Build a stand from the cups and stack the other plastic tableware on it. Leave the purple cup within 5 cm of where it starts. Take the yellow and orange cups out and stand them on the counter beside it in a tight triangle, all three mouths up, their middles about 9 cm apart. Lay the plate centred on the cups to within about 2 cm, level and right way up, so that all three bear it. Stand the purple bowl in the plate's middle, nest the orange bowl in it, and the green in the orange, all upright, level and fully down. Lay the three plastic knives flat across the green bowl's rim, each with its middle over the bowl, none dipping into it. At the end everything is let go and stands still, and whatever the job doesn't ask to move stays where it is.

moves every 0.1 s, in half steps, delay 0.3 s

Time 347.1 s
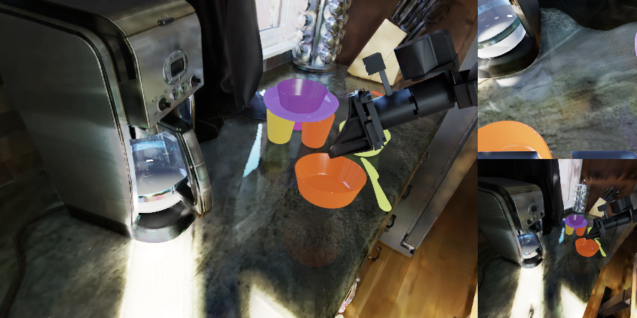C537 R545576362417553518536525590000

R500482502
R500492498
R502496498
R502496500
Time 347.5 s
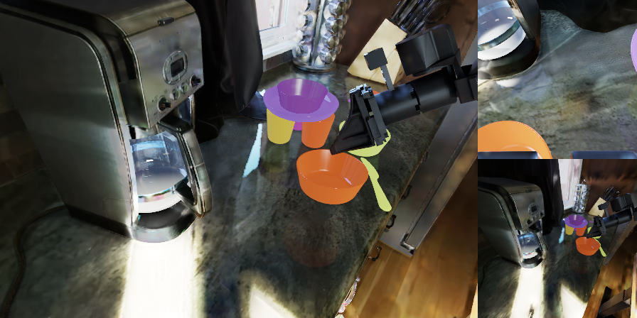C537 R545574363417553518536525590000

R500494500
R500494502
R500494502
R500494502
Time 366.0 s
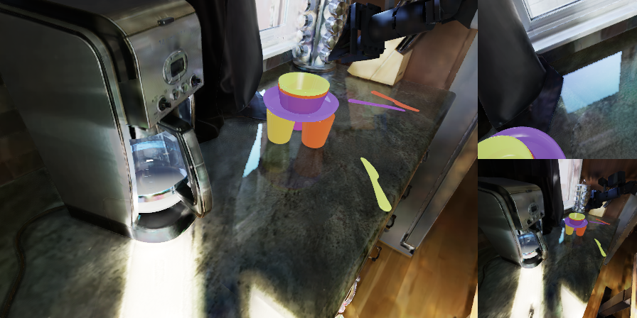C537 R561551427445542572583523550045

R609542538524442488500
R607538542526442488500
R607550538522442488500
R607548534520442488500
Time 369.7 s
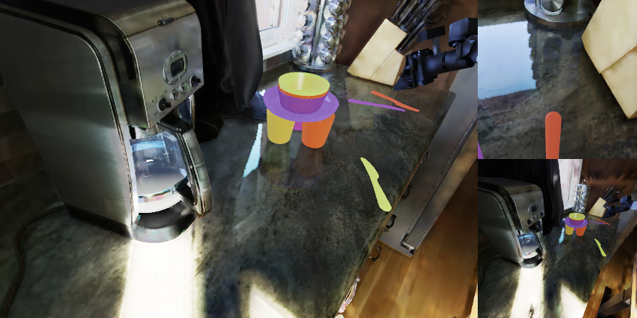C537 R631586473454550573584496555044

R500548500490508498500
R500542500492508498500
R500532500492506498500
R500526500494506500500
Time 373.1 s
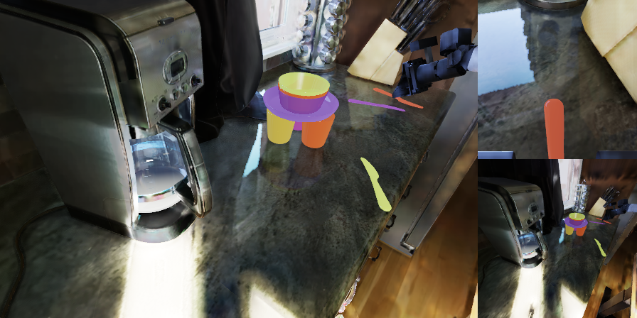C537 R631594474457554572586498552014

R500472504
hold
R500528494494498500490
R500532494492500500490
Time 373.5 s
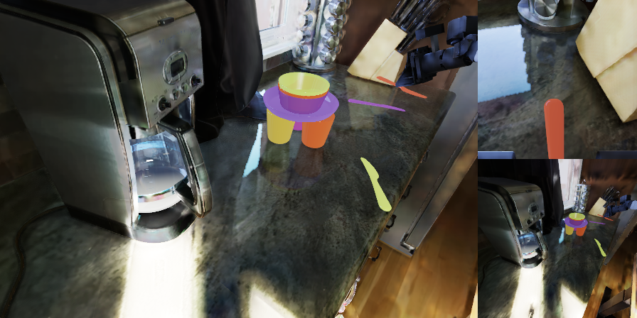C537 R631583475457549576586494551014

R500530496494498500490
R498530496494498500490
R500528496494500500490
R498526496
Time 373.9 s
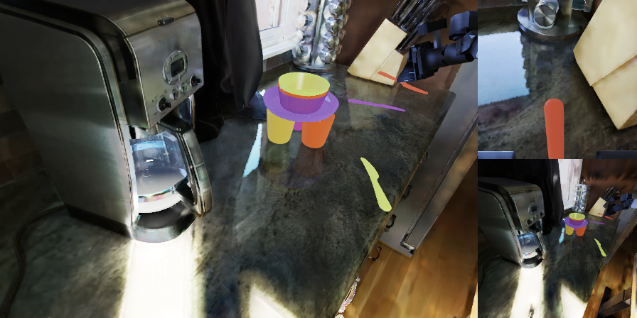C537 R631581475457548577586494551014

R500518498
R500510500
R500504502
R500504502
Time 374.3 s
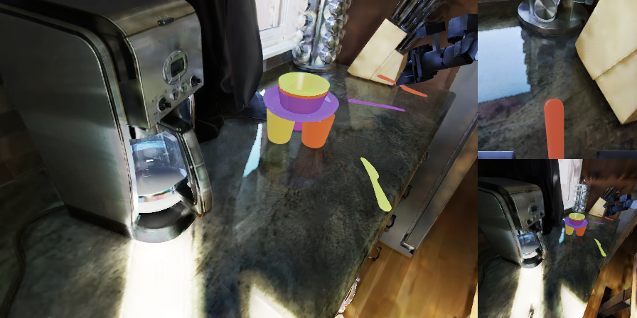C537 R631584474457549576586495551014

R500504502
R500504502
R468452493510498500490
R436400483520496500490
R419394463516498502490
R413384453516502502490
R405384442516502504490
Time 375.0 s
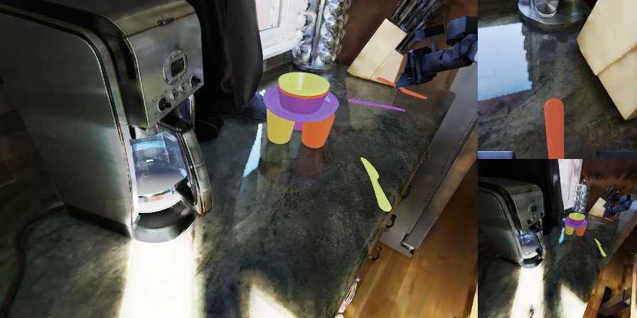C537 R630586473457551574585496552014

R403400436510504504490
R397414430506502502490
R389422428502500502490
R385424422500500502490
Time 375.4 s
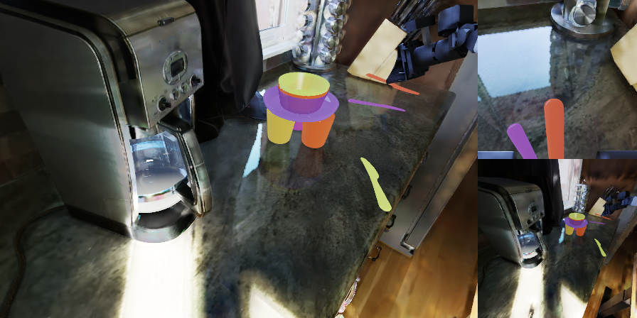C537 R615577463454552572583496555014

R389424418498500502490
R393418414498502502490
R395410416498502504490
R397416416496502504490
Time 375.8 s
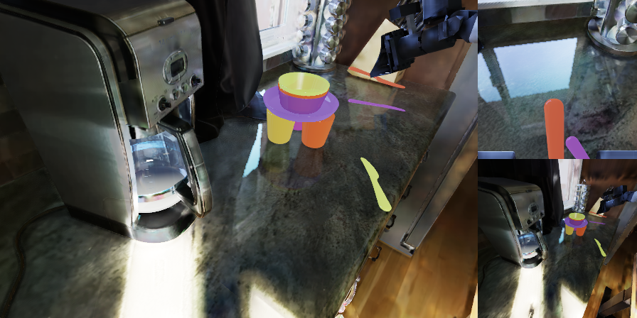C537 R594568452451551570580496559014

R395418418498502504490
R393432422496502502490
R389450424494504500490
R391448430498506502490
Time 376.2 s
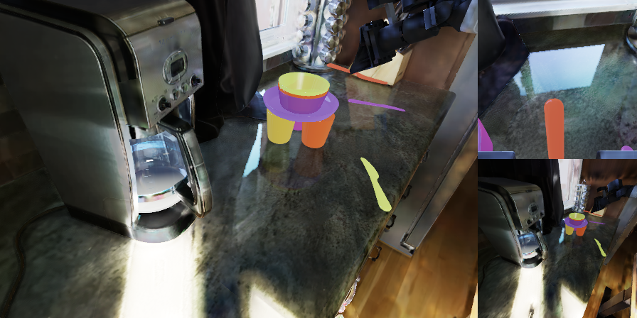C537 R577562440448554566578498563014

R395462440498506502490
R407494454496506502490
R417512465496506502490
R445514469500506502490
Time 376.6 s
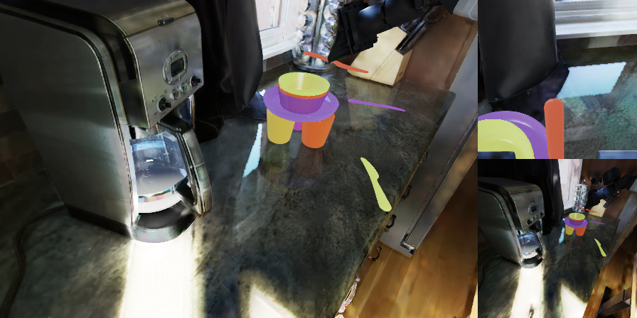C537 R554549425443551564574499567014

R462502473504504506490
R480528484500504500490
R492542494496504498490
R496506504
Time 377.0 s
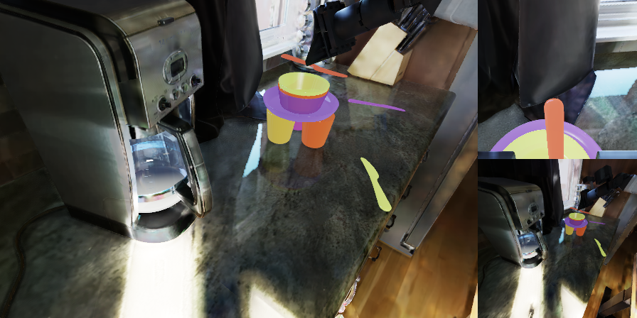C537 R540551417442552562573500568014

R496490506504504504490
R500490502
R500490502
R500490502
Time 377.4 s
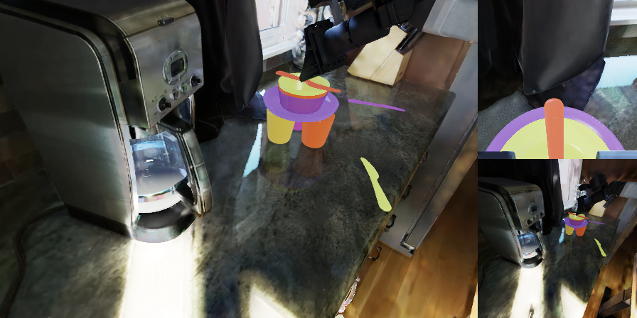C537 R538559416443556560573500569014

R500490502
R500490502
R498490502
R498490500
R498492500
R496492500
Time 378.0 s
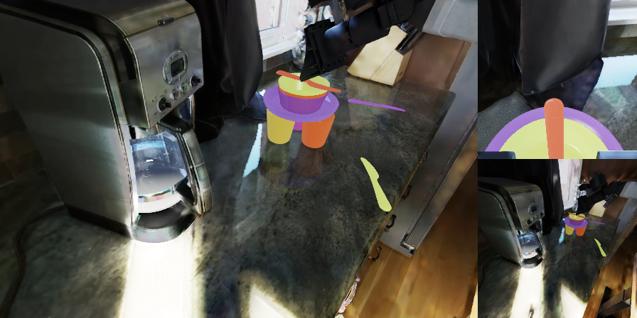C537 R539559416444556561574500568013

R496492498
R498492498
R498492498
R498492500
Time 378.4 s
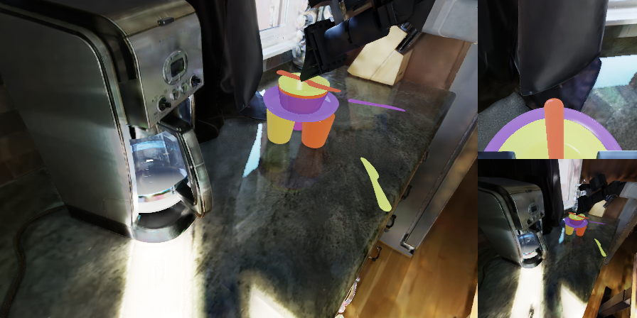C537 R539559416444555562574500567013

R500492500
R500492500
R502474496504500506514
R506456494506500508511
R508444490508500510510
R508438490508500510495
R510438490508500510500
R510444488508500508500
R512444484508502510500
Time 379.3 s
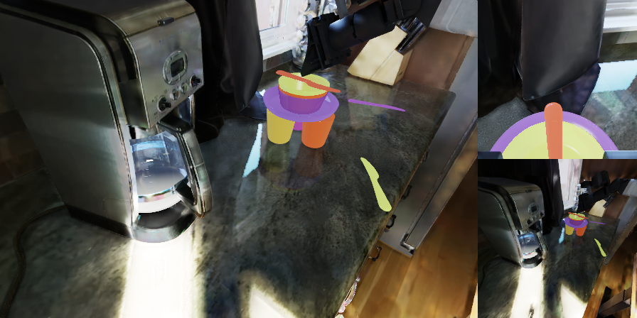C537 R539554415443552563574500567022

R514438476510504510500
R529446460508514510521
R543456449504522508521
R553484439500532508510
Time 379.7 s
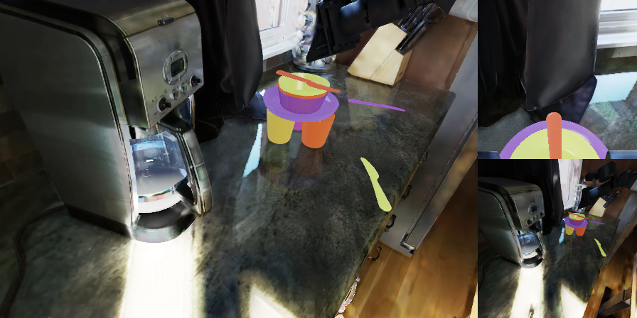C537 R541545413441547566574501567023

R557502439498540510500
R569544431494554508500
R575572427490566508500
R581602419488574504500
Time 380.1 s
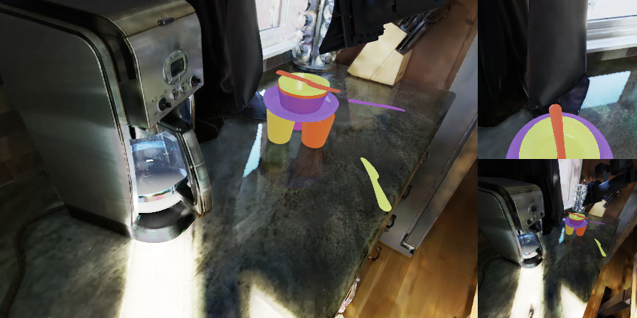C537 R547539402445543572580502560044

R583616415486578502500
R583620415488578502500
R585624413488576500500
R585630411488570494500
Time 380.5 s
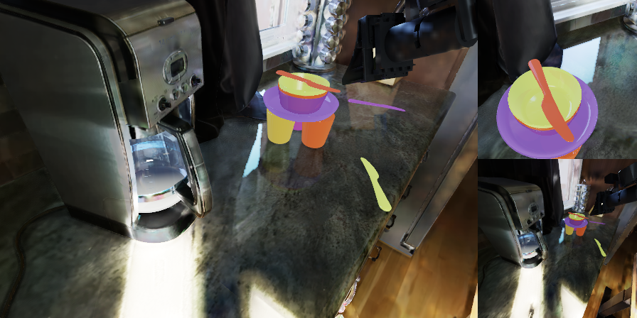C537 R558551386465547581593506537044

R583634411490562488500
R573618423492548486500
R565606435492536482500
R551586455494522480500
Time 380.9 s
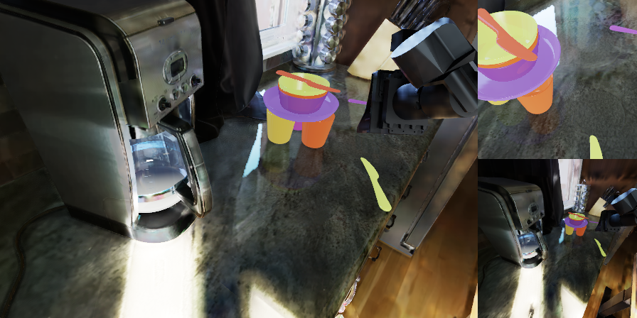C537 R565569370490552585599509506044

R539568465494512478500
R530546482496508480500
R522534492498506482500
R522528498498504482500
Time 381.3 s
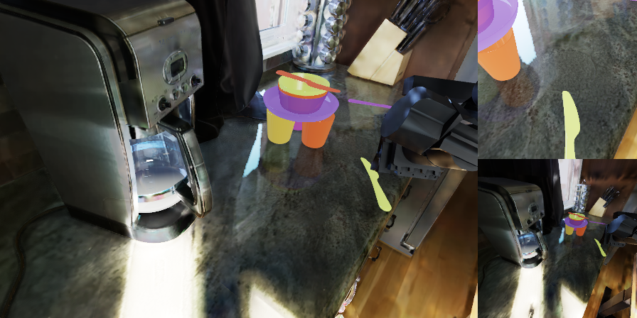C537 R572581359503555583599508492044

R520526500498502482500
R520526498498502480500
R520526498498502480500
R516522498498502484500
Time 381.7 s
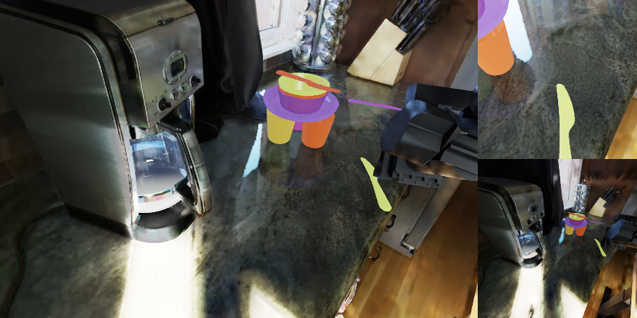C537 R573583358504555583599508489044

R512512498498500490500
R506504500
hold
hold
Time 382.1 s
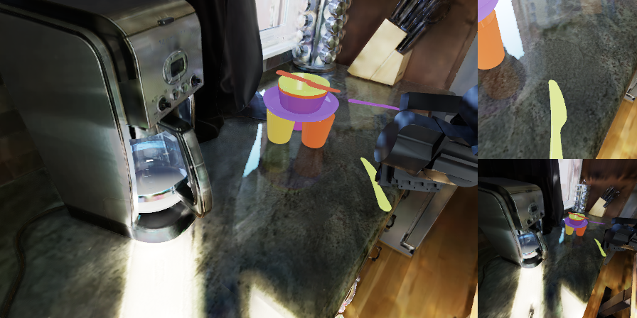C537 R574586357509556583599502488044

hold
R488486522506498516500
R477470546511496532500
R475478560513494536500
R475480568515494540500
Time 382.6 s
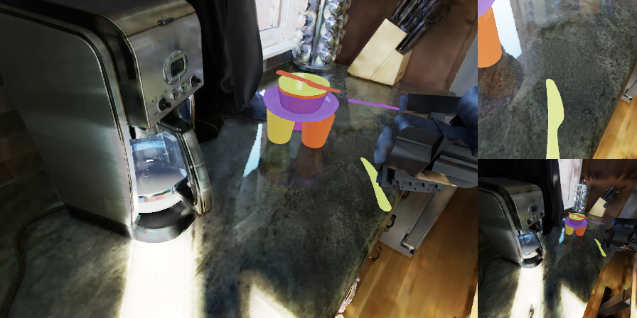C537 R575586357510556583599500489044

R481516550504496518500
R484548530496498498500
R478548516492498494500
R480550508490498494500
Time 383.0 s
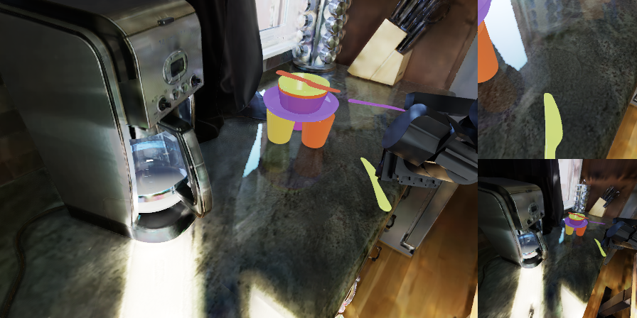C537 R578588364506552585599506489044

R482530506494498500500
R482516504494498502500
R482510506496498506500
R482506506496498506500
